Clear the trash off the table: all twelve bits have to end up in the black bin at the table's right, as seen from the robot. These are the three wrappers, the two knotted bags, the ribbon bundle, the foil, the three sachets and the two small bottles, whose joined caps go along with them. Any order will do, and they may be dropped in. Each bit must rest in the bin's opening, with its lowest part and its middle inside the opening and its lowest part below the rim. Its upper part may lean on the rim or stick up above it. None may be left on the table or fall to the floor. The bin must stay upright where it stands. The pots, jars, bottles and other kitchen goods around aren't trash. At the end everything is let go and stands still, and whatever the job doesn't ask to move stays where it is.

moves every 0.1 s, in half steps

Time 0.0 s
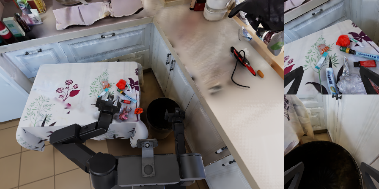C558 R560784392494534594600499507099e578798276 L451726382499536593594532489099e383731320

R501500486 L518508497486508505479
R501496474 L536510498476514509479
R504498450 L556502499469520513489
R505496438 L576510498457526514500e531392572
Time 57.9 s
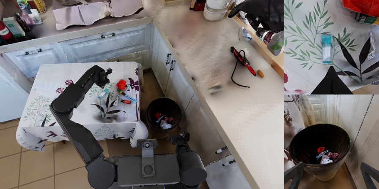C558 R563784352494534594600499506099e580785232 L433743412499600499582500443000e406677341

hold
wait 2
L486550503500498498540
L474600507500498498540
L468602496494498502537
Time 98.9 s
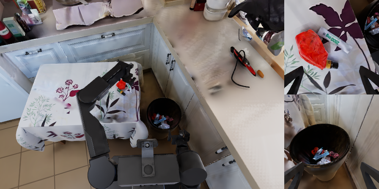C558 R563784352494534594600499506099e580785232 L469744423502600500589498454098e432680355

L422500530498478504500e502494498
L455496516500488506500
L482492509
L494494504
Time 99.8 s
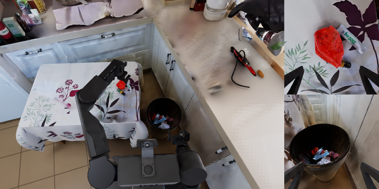C558 R563784352494534594600499506099e580785232 L462744426500600499592500461098e432679355

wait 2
L498532502
L500566504
L498588502
L496606496
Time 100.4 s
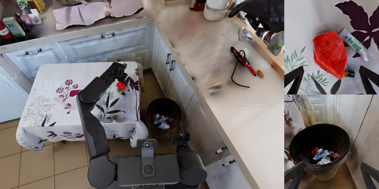C558 R563784352494534594600499506099e580785232 L461753428501600501592499462098e432683357

L498576494
L502542496
L504520498500502502460
L506510498500502502460
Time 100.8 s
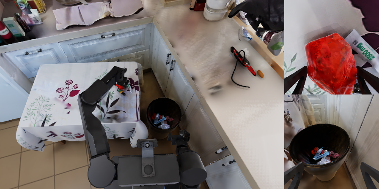C558 R563784352494534594600499506099e580785232 L461761427500600499592499462076e432688358

L506508498500502500460
L506508498500502500460
L506508496500502502460
L504508496500502502460
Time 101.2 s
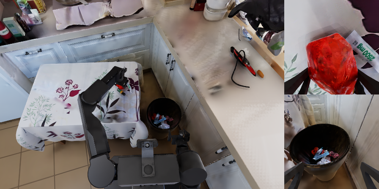C558 R563784352494534594600499506099e580785232 L461761427500600500592500462069e432688358

L506492496
L504474498
L510452498
L516432499
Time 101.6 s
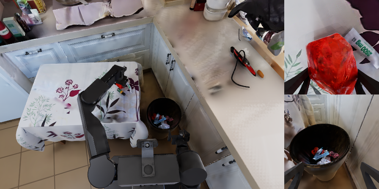C558 R563784352494534594600499506099e580785232 L460756427499600500592501462069e432686357

L524446495
L533470490
L527492487
L518498491
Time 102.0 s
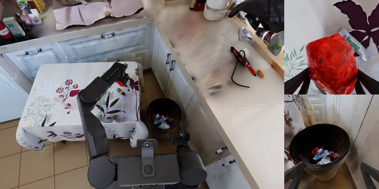C558 R563784352494534594600499506099e580785232 L463750427498600501592502462069e433682356

L510502492
L510500494
L510500494
L510500494
L508500494
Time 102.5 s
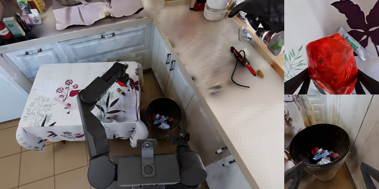C558 R563784352494534594600499506099e580785232 L463750427499600500592501461069e433682356

L504500496
hold
hold
hold
L535500488500510498490
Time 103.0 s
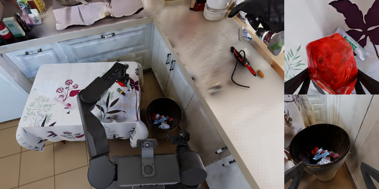C558 R563784352494534594600499506099e580785232 L464750426499600500592501460069e433682357

L569500475502522496490
L616500459504536494490
L643498451504544494490
L651504445504548494490
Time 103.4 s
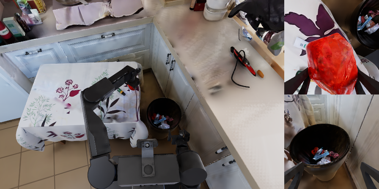C558 R563784352494534594600499506099e580785232 L483751420503600501583498444069e437680357

L649510445506548494490
L639520449506546496490
L637530448504544496490
L637540450504544494490
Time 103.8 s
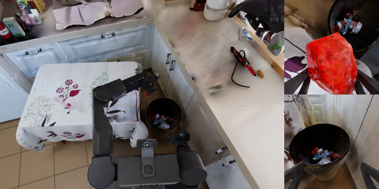C558 R563784352494534594600499506099e580785232 L516753409510599505556498417069e453681360

L635556448504544494490
L630560454504540494490
L628556460504540494490
L589540480504526496490
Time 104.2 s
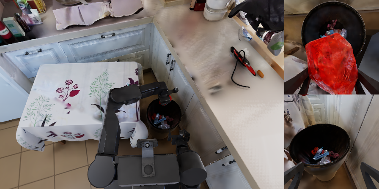C558 R563784352494534594600499506099e580785232 L543764396515599502525498403069e469689361

L554528497504512498490e540542502
L513512515504502498526e508530504
L499504516498494496526
L493500514500496500523
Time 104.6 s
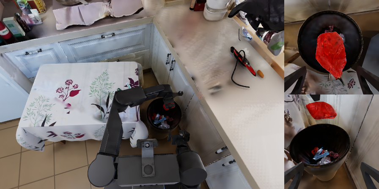C558 R563784352494534594600499506099e580785232 L549766395516599503520500402088e474693361

L491502514500496500506
L491500514
L493500514
L493500512
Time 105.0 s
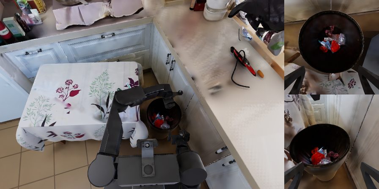C558 R563784352494534594600499506099e580785232 L548766396517599504521500402093e474693361

L496502508
L496502504
hold
hold
hold
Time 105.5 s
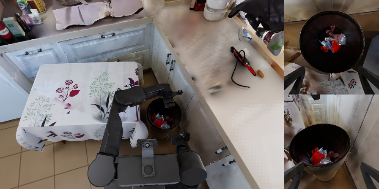C558 R563784352494534594600499506099e580785232 L548766397517599504522500402093e473693362

L476490505496482500460
L455480510494466502460
L427468511492454504470
L424454504490446504491
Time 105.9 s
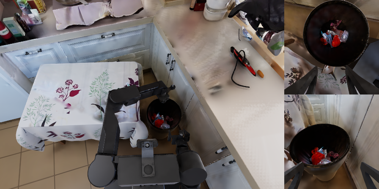C558 R563784352494534594600499506099e580785232 L536763401514599502553495415048e465691362

L424448502490448504500
L424452502490448502500
L422460502490446502500
L418462504490444504500
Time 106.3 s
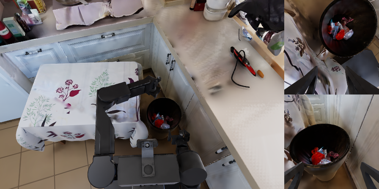C558 R563784352494534594600499506099e580785232 L518755404511599499585490449048e452685361

L418464508490444504500
L420466508490444504500
L415472510490444504500e448500492
L415474514490444504500e448506494
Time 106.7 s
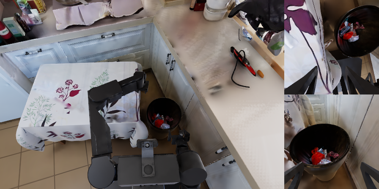C558 R563784352494534594600499506099e580785232 L499749407508600496599491493048e442682359

L417482514490442500500
L415494514488440501500
L407498522488438503500
L405498525490436504500
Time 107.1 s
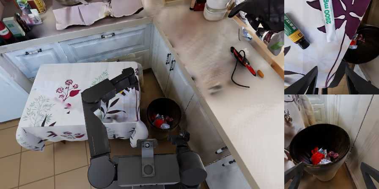C558 R563784352494534594600499506099e580785232 L481747410510599491593494537048e435683357

L403498525490436504500
L401502523488436503500
L425502518492452504500
L451502514496470502500
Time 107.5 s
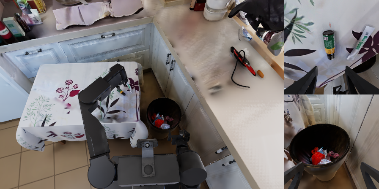C558 R563784352494534594600499506099e580785232 L464746414512599489572499570048e432683356

L482504505496486500500
L494504502
L500506498
L504504498
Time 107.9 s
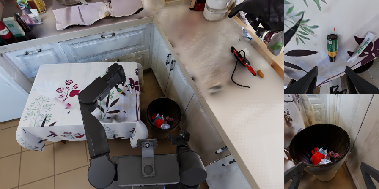C558 R563784352494534594600499506099e580785232 L462746415512599489569500573048e432683356

L504504498
L504504498
L504504498
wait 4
L504526500500504500500
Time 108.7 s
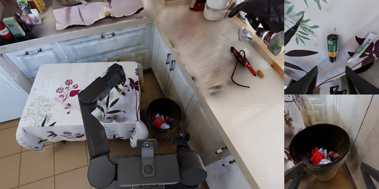C558 R563784352494534594600499506099e580785232 L462747415512599488569500573048e431684357

L506550500
L508568496498504500500
L508564496
L506540500
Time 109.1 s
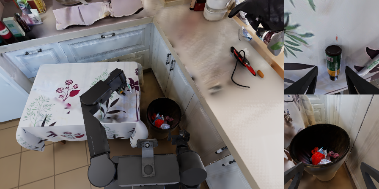C558 R563784352494534594600499506099e580785232 L463759414511598487569502572048e431692359

L504524500
L502510504504502498495e492520502
L502504504502502498495e492516500
L504502498500502498492
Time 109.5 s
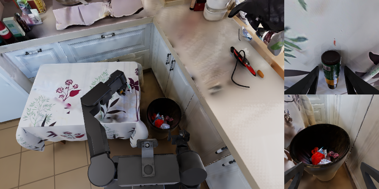C558 R563784352494534594600499506099e580785232 L464763414512598487570501571044e430696359

L500500502502500500492
L502498500502500500492
L500498500502500500492
L500498500500502500492
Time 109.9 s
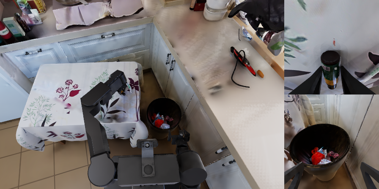C558 R563784352494534594600499506099e580785232 L464763414512598487570501572030e430697359

L500498500500502500492
L498498502502500500492
L498498502502500500492
L498500500500502500492
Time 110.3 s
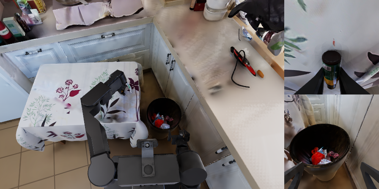C558 R563784352494534594600499506099e580785232 L464763414512599488570500572023e430697359

L500500498500502500495
L500498500500500500495
L500482500500500500506
L498466500
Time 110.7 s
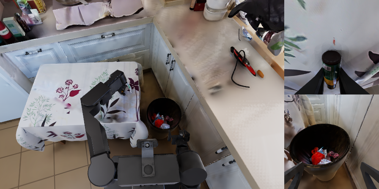C558 R563784352494534594600499506099e580785232 L464763414513598487570501571023e430697359

L504446500
L510424502
L518440503
L524464497
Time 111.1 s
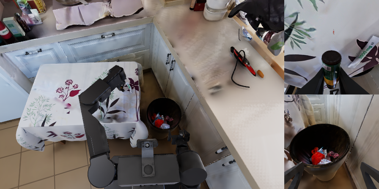C558 R563784352494534594600499506099e580785232 L463750415512599489569500573023e431688358

L526488493
L522498495
L516500497
L512500497
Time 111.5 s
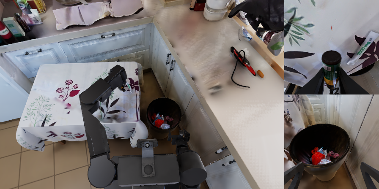C558 R563784352494534594600499506099e580785232 L465750414512599489569500572023e432687358

L512498499
L512498499
L510500498
L506500498
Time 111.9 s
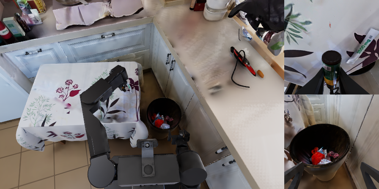C558 R563784352494534594600499506099e580785232 L466750414512599488570500571023e432687358

hold
hold
L534500494506514500500
L567500487512530501500
L617498474518548501500
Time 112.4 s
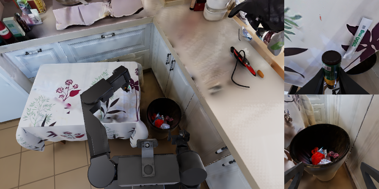C558 R563784352494534594600499506099e580785232 L473749413509599493577497563023e434688358

L642506467522558503500
L654514459522564503500
L648518461524562503500
L642524463522560503500
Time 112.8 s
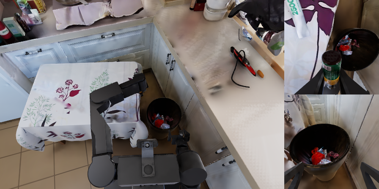C558 R563784352494534594600499506099e580785232 L502751408506600508597492524023e445691361

L638530465522558503500
L634538466524558503500
L632546464524558505500
L626554466522556507500
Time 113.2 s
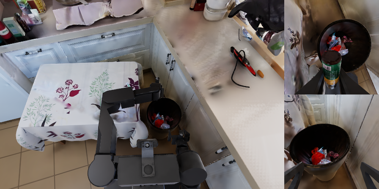C558 R563784352494534594600499506099e580785232 L530758402511597523598494480023e460696363

L626558466522556505500e582548500
L587544478516538503500e558544499
L551538484504520502500
L514514511506504502526
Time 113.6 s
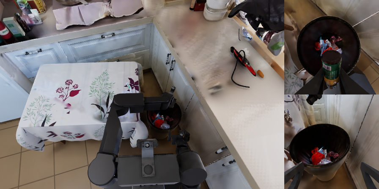C558 R563784352494534594600499506099e580785232 L549767395516595527588498453027e471703363

L493500522506496500526
L491498516502496500517
L491498514
L493498512
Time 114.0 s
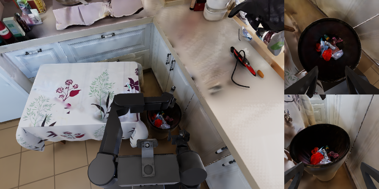C558 R563784352494534594600499506099e580785232 L549767396516595528588499453047e472703363

L491498514
L496498510
L498500506
L498500504
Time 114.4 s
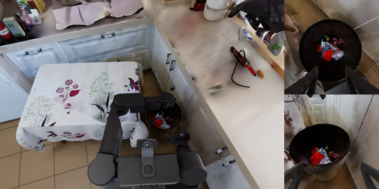C558 R563784352494534594600499506099e580785232 L548767397516594529589499454047e471703363

hold
hold
L471486513496490500500
L445474523492478500500
L408454542488466499500
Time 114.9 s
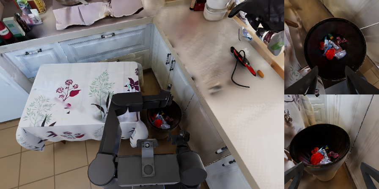C558 R563784352494534594600499506099e580785232 L543766399513595528592499460047e469702363

L390440547486460499500
L385440551488458499500
L387446551486458499500
L385456551484458499500
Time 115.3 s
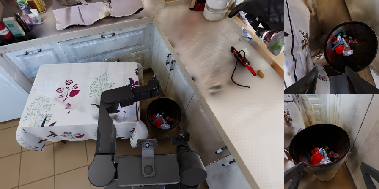C558 R563784352494534594600499506099e580785232 L518755408504598518600497492047e455693363

L379458554486456499500e446470491
L373466556486454499500
L373474558486454499500
L371484558486452501500
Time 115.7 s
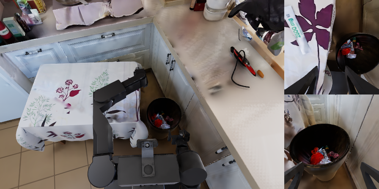C558 R563784352494534594600499506099e580785232 L495749418501600507597498523047e448689361

L369488556486452501500
L400494541488464499500e500476494
L428494531494474500500e508476494
L461488522502488506500
